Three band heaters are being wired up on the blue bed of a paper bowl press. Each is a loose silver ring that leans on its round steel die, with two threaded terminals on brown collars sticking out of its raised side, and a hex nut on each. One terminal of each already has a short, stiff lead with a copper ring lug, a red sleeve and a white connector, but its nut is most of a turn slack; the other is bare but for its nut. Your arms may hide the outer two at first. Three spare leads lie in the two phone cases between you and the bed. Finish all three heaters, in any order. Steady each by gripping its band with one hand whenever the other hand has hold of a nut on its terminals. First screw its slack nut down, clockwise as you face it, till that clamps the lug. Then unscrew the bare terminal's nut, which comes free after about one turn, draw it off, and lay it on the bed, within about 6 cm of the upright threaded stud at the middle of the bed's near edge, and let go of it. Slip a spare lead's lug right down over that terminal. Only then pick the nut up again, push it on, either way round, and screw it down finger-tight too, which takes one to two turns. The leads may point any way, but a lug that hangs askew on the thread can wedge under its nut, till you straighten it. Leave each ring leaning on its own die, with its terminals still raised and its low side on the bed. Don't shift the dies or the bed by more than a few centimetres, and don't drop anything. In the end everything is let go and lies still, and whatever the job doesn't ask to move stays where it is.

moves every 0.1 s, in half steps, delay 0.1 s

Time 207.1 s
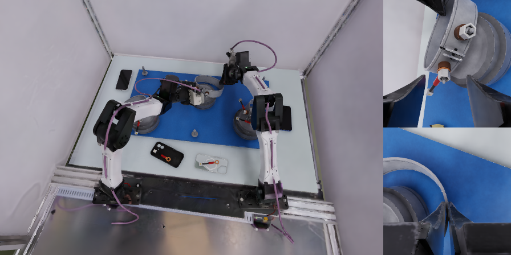C562 R542718434457569558590535526005 L506701406576540552507574433058

R503496506 L477466475521468528500
R501496506 L486466471526462535500
R503496506 L501478476527456541500
R503496506 L502494482525452543500
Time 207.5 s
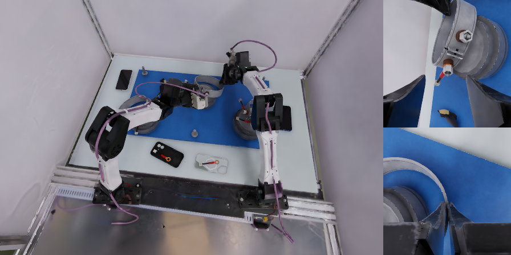C562 R542718434457569558590535526005 L509693399568541561505580441058

R503496506 L509520495524448546500
R501496506 L519530508526446545500
R501496506 L527538527527446543500
R500496504 L524558533525448541500
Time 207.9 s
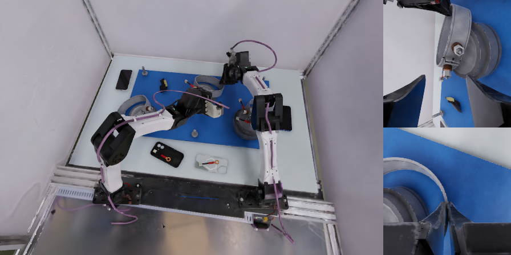C562 R543718435458569559591534525005 L519693393551543575501587450058

R500496504 L508566535519452538500
R498498502 L496556537519454538500
R498496502 L490540537518456536500
L488532536520458534500
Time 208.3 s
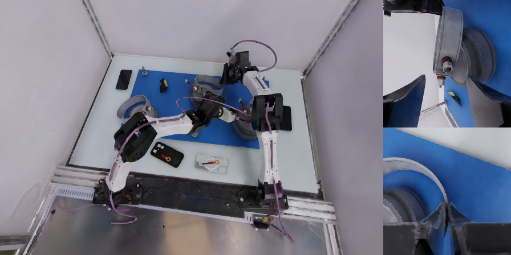C562 R543718435458569559591534525005 L525700395533543584495590456058

L480532535515466528500
L474534531511474523500
L469532530506480519500
L474526531506484515500
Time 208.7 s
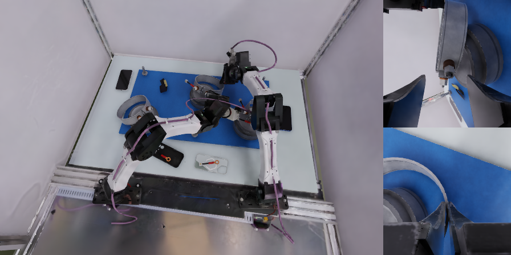C562 R543718435458569559591534525005 L526702397524541588493591459058

L478526535506486513500
L478530537506486513500
L476536539504486514500
L474534537504486514500
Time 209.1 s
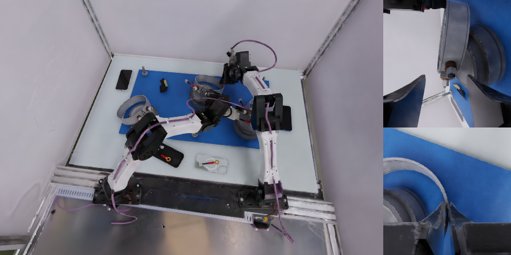C562 R543718435458569559591534525005 L526701398523541588493591460058

L474532531504486514500
L475528527504488514500
L477528525503488512500
L477528525503488512500
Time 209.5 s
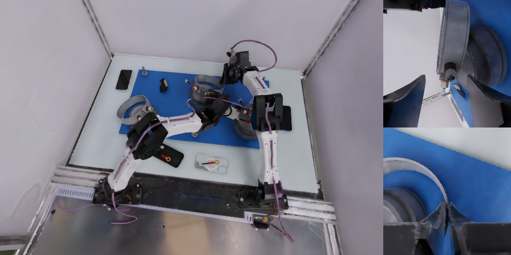C562 R543718435458569559591534525005 L526702399522541588492591460058

L477528525503488512500
L477526523503488512500
L480518515503492508500
L489504507502494504500
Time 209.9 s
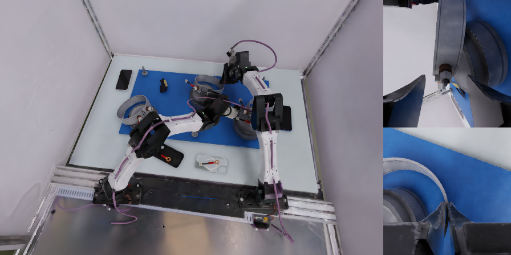C562 R543718435458569559591534525005 L523707402516542589489591460058

L498492502
L504490500
L506492497
L506496497
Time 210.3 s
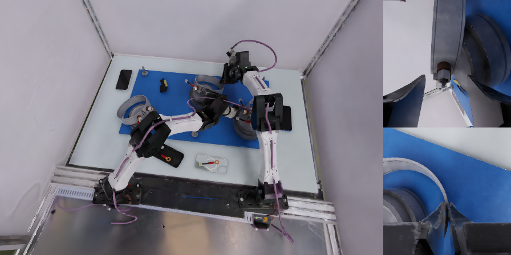C562 R543718435458569559591534525005 L522706403515541590489591460058

L506498497
L506498497
L506496497
L506498497
L504498498
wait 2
L502498500499498490460
L502496500498494480460
L502496500498494482460
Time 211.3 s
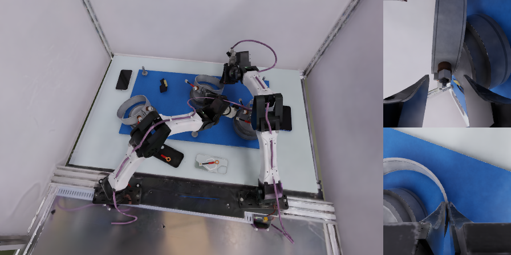C562 R543718435458569559591534525005 L522706403515541590491591460020

L502494500498496486480
L502498498497498492485
L502498500497500494485
L502498498496494480485
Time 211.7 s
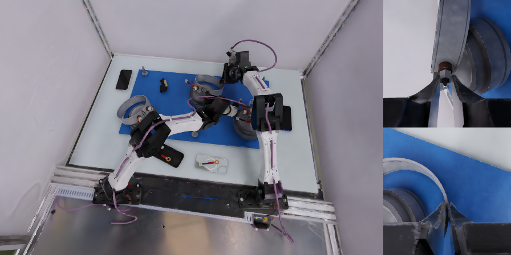C562 R543718435458569559591533525005 L523705403515540590497592460016

L502498500494488468490
L502496498490480449490
L500496498486474435490
L500496498485472425490
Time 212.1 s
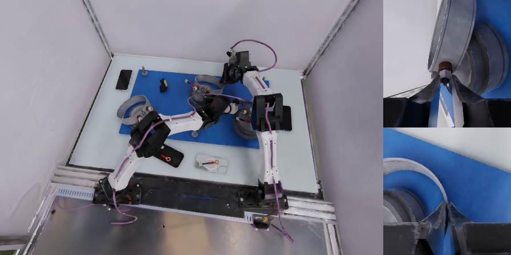C562 R543717435458569560591533526005 L523705403514539591517590459016

L500496498484470419490
L498496498482470418490
L498496498482470416490
L498496496480470416490
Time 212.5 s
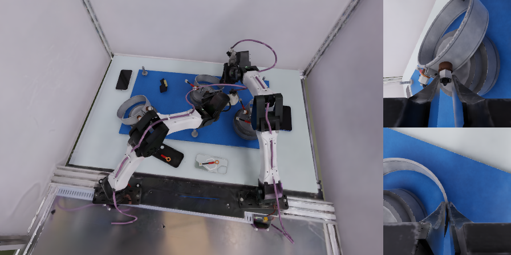C562 R543717435458569560591533526005 L523705403513538592554575461016

L500496496480470416490
L500496496480470416490
R500504496 L500496496482470414490
R500504496 L499496494481468412490
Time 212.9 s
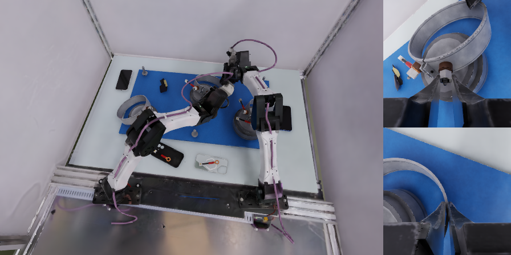C562 R543717436459568560591532526005 L522704404513539591585543470015

R499504494 L499496494481468410490
R499506494 L497496494481470412490
R499506494 L499496494483470411490
R499506494 L499496494484470413490
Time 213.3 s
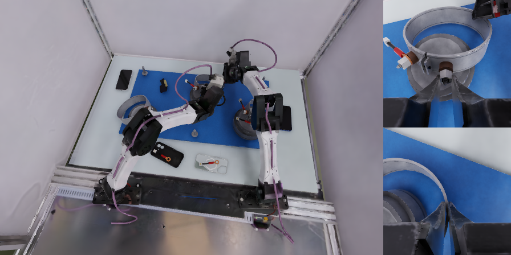C562 R543717436459568560591532526005 L522704404513540591599505484015

R499506494 L499496494484470413490
R499506494 L499496494483470411490
R497504494 L499496494483468409490
R497504494 L501496494483470411490
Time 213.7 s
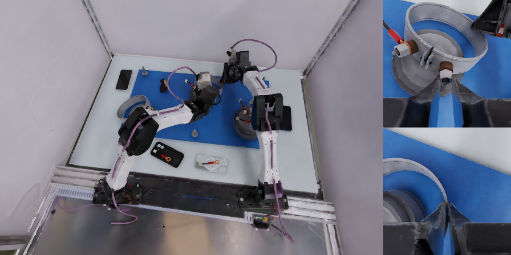C562 R543717436459568560591532526005 L521704404512540591594467502015

R497504494 L501496494484470413490
R499504494 L501496494486470413490
R500504496 L501494492486470413490
R499504494 L501494492485470411490
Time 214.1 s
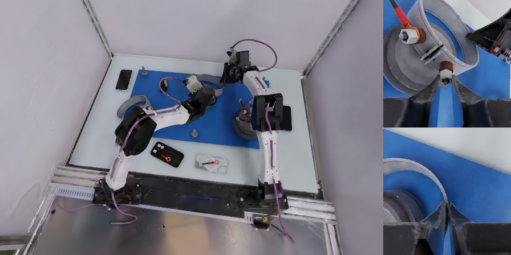C562 R543717436459568561591532525005 L521704404512540591575436519015

R497504494 L501494494483468405490
R497504494 L501494494485470409490
R497504494 L501494494485470411490
R497504494 L501492494486472413490
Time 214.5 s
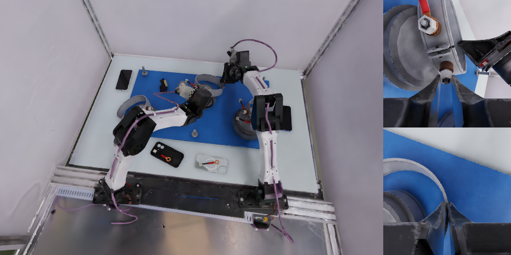C562 R544717436459568561591532525005 L520705404512541591543416532015

R499504494 L501492492486472413490
R497504494 L499496490486474419490
R499504494 L498498486487476423490
R497504494 L501496488492486447490
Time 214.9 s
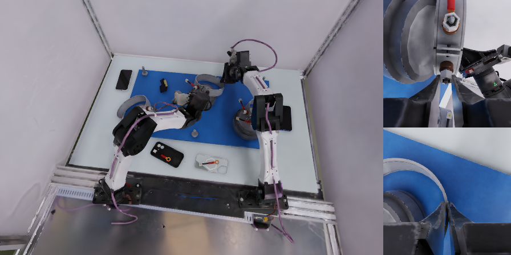C562 R544717436459568561591533524005 L520705404513541590505409541015

R498504496 L501496488494494466490
L499496490498500484490
L499496490499502490490
L499496490500504496490
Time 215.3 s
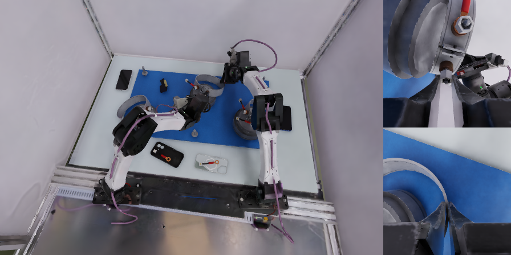C562 R544717436459569560591533524005 L520705403514541590492410542015

L501496490
L501496492
L499496492
L500498496
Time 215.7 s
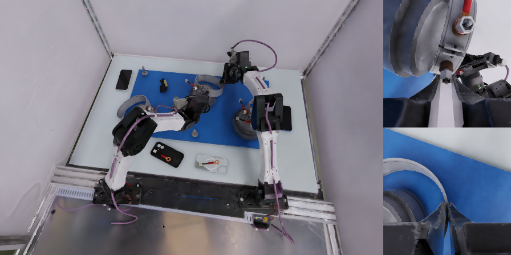C562 R543718435458569559591534524005 L520705403515541590490410543015

hold
R502498504
R504500503
R502498504
R502498504 L500498500500500502540
R504498503 L500498500500500500540
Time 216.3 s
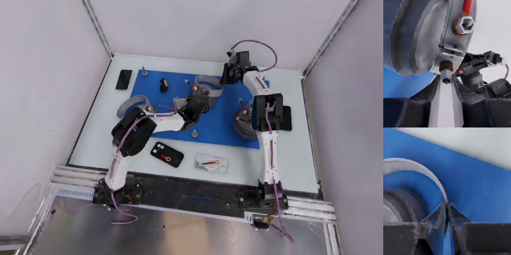C562 R543718435458569559591534525005 L520705402516541590491410543019

R502498504 L500498498500500500539
R502498504 L496500498500498502506
R502500504 L495500493501500508500
R502498504 L492500487502504516500
